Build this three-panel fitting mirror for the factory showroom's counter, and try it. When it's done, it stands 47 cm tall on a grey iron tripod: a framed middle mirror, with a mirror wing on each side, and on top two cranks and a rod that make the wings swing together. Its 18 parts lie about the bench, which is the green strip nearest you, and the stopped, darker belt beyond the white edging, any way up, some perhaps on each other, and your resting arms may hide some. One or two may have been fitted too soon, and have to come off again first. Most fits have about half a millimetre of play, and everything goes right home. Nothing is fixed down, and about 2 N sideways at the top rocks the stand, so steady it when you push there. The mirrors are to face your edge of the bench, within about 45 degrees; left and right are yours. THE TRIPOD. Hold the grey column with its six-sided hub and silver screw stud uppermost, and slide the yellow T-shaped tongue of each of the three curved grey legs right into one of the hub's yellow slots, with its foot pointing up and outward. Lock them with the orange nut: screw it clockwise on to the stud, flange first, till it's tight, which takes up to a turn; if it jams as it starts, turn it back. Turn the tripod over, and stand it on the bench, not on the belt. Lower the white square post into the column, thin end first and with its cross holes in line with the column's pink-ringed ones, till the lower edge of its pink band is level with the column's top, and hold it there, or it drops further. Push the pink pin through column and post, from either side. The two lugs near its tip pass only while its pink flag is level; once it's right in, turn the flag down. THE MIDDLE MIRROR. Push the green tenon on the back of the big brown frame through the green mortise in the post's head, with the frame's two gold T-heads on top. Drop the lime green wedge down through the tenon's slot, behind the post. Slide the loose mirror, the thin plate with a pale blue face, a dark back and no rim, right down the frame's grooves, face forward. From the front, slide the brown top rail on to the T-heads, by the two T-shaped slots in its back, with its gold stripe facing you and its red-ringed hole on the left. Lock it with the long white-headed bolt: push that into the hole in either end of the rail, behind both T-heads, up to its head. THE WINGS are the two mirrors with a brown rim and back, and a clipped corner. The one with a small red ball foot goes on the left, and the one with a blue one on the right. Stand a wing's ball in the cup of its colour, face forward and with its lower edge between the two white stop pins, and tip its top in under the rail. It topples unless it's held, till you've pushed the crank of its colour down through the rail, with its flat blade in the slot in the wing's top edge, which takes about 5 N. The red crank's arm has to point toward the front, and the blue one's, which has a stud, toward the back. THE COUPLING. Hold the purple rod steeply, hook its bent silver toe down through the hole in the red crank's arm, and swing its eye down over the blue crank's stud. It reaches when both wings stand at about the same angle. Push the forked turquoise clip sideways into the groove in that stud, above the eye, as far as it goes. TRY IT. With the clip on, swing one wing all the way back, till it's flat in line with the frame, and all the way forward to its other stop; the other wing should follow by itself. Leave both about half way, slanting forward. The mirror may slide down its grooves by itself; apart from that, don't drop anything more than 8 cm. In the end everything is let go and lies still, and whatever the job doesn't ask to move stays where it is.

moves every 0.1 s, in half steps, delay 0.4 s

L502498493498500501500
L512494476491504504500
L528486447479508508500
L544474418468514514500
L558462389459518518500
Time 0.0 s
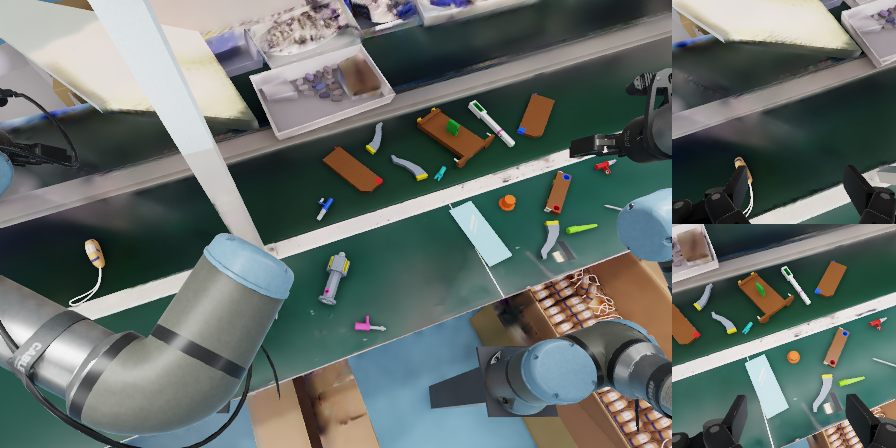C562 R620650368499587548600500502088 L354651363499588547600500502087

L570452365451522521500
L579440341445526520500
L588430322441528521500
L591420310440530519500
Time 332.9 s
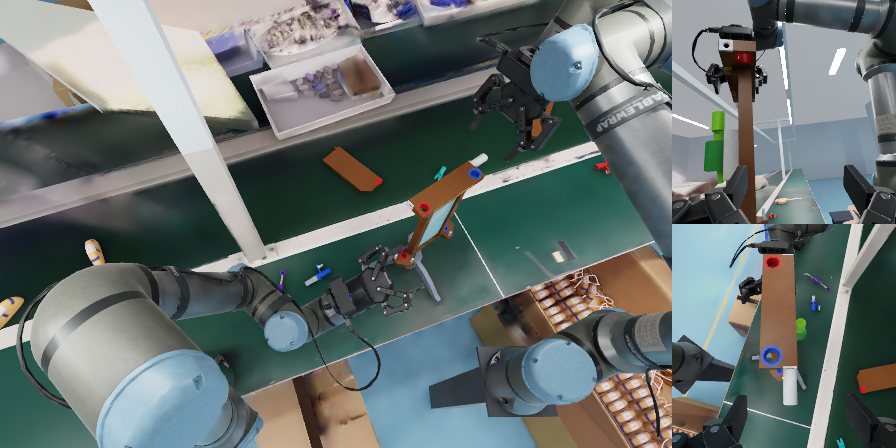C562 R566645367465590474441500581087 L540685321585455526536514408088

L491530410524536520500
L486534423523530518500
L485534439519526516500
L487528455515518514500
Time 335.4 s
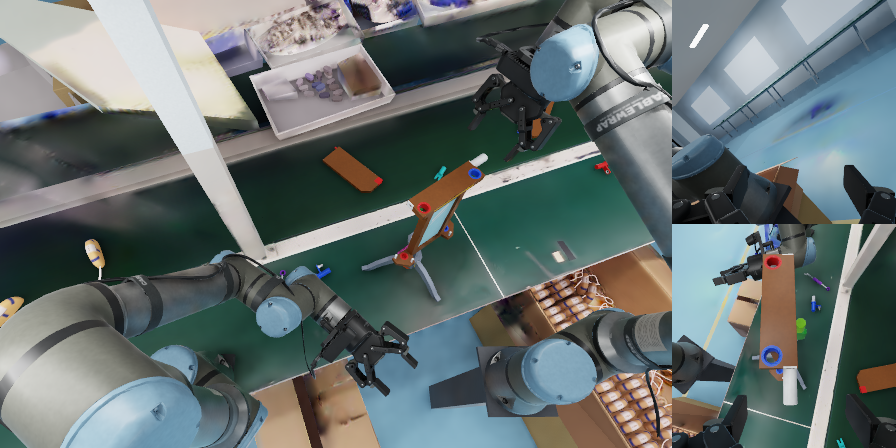C562 R566645367465590474441500581087 L530716266567519429435561455088

L418556513533546521500
L422548522530542520500
L428538527526540518500
L438530530522534516500
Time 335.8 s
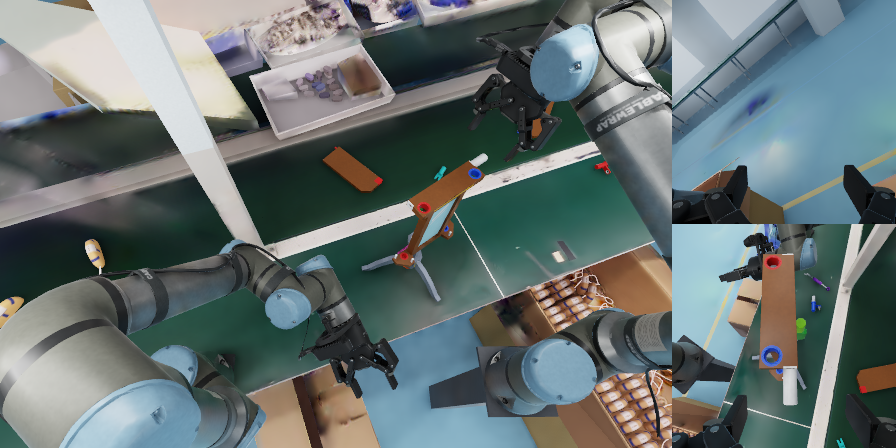C562 R566645367465590474441500581087 L516729262538545419417556493088

L450522529519528513500
L463516524514520509500
L476508515509514506500
L490502507504506502500
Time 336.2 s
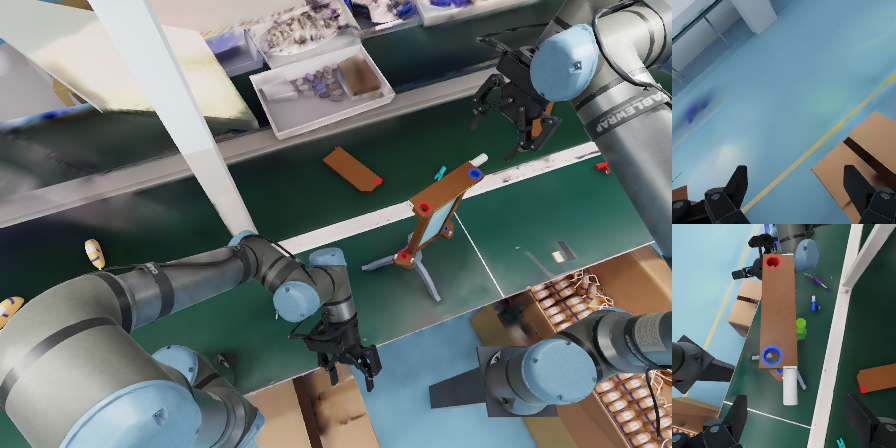C562 R566645367465590474441500581087 L503736267511562422413544523088

hold
hold
hold
hold
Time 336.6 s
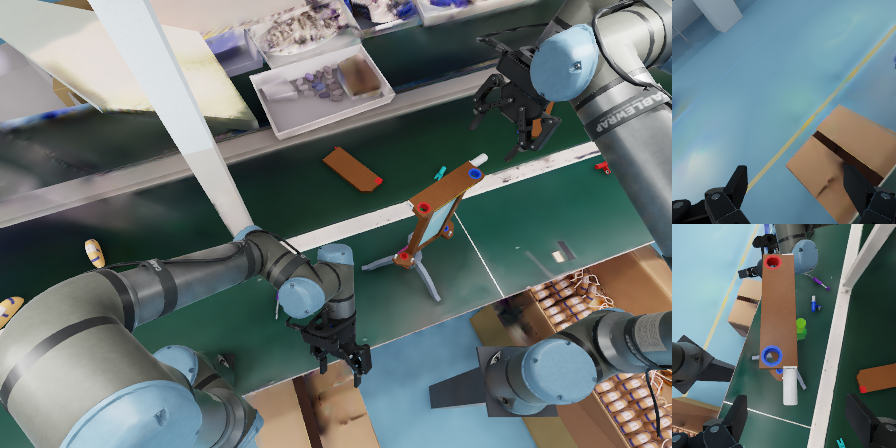C562 R566645367465590474441500581087 L497739270501567426414538534088

L498502514501502502500
L491504549507508510500
L481506600517516520500
L471506650526524528500
L462504686532528534500
L458498707532530536500
L457488709532528536500
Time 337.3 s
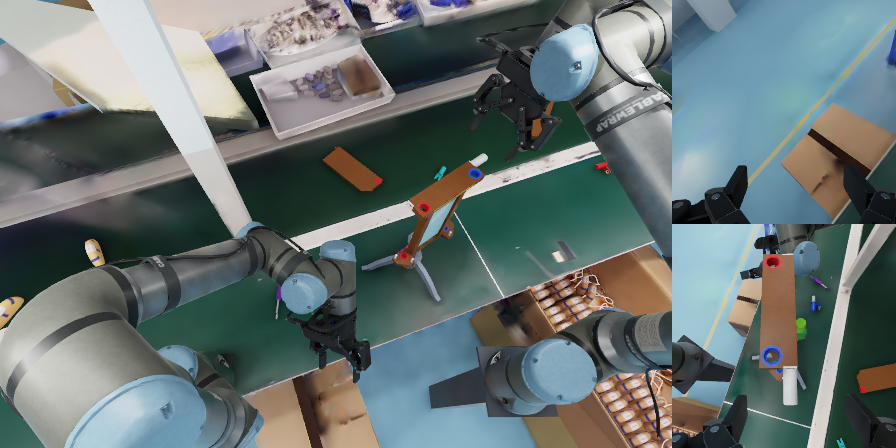C562 R566645367465590474441500581087 L496739277494570429414533539088

L459482695529526533500
L466482661524520527500
L478488605516514518500
L490494547507506510500
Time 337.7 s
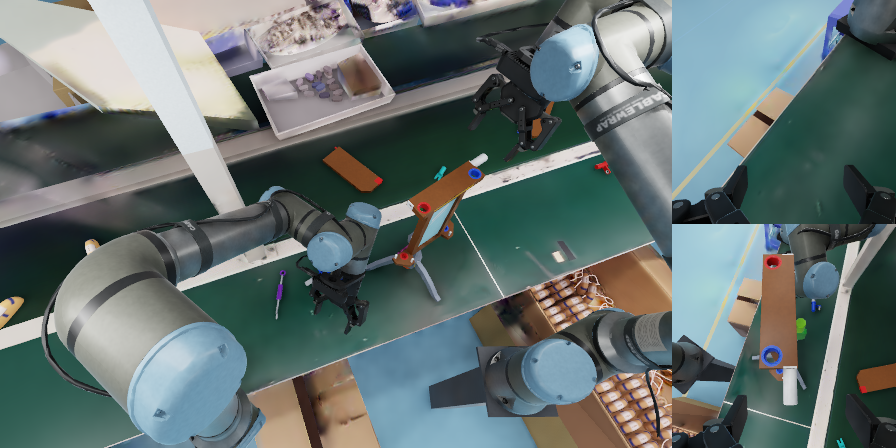C562 R566645367465590474441500581087 L489739313467578447419505558088

L498498511
L500500500
hold
hold
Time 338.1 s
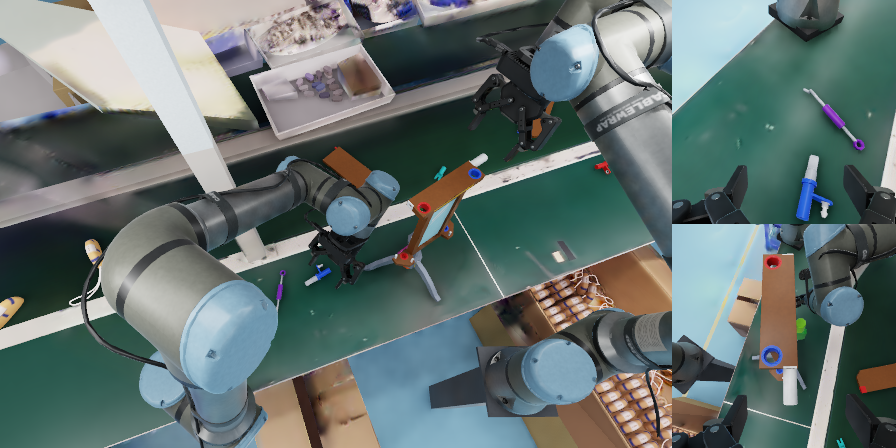C562 R566645367465590474441500581087 L485736335452578461425487565088

hold
L505506514493512500500
L523520545478536504500
L537534572463558507500
L538536566463554507500
L520522535479530505500
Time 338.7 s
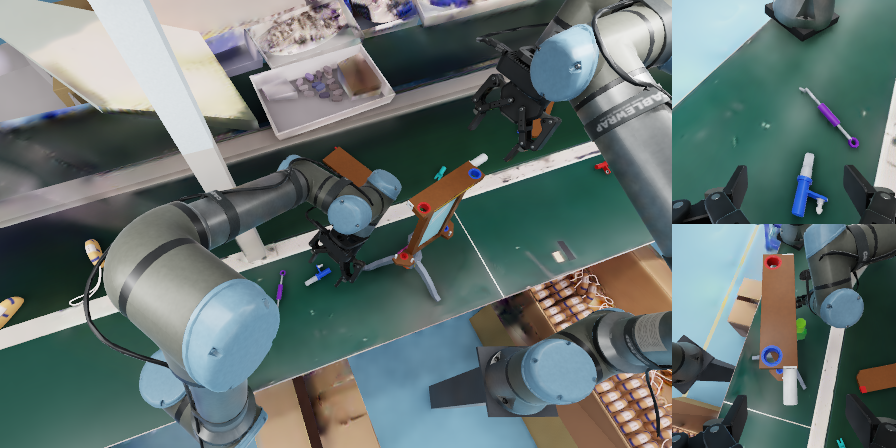C562 R566645367465590474441500581088 L485736335451578461426487566088

L507506510494508502500
hold
hold
hold
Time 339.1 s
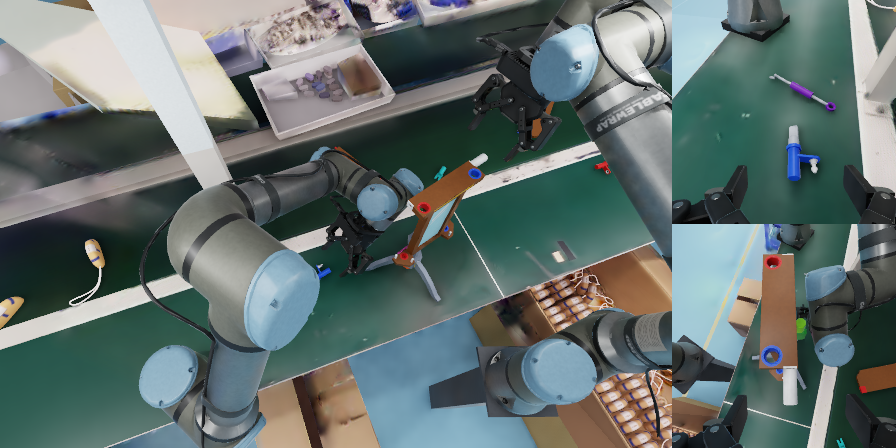C562 R566645367465590474441500581088 L490741346437568463449500586088

hold
L495510496500500500460
L490520493500500500460
L485528489500502500460
L484526492500502500460
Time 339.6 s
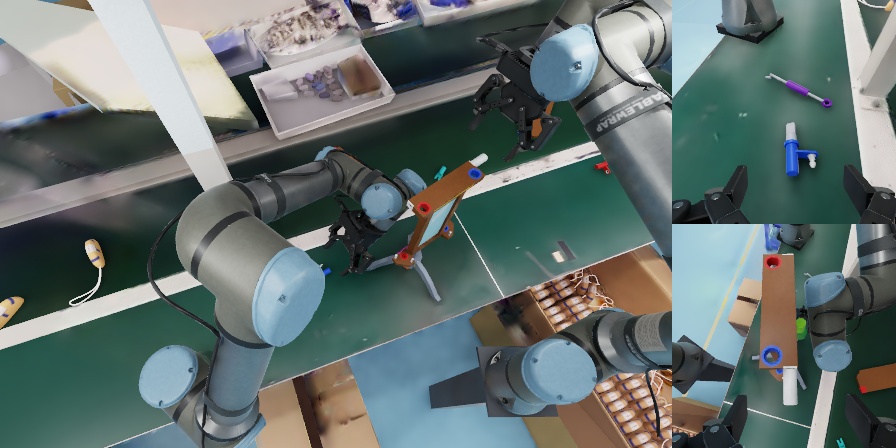C562 R566645367465590474441500581088 L490741346437568463450500586088

L484526492500502500463
L487524492500500500475
L487524492500500500488
L488520494
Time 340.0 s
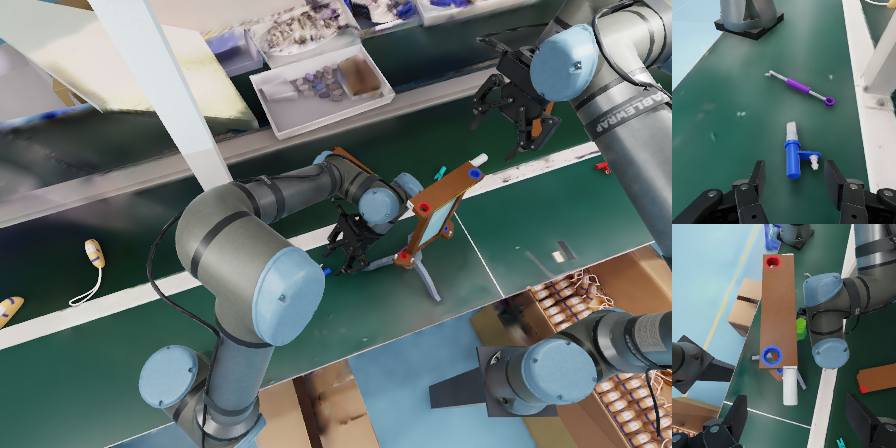C562 R566645367465590474441500581088 L489745344437568464450500587047

L488518494
L492512496498500501479
L496506498498500501479
L497502500500500500480
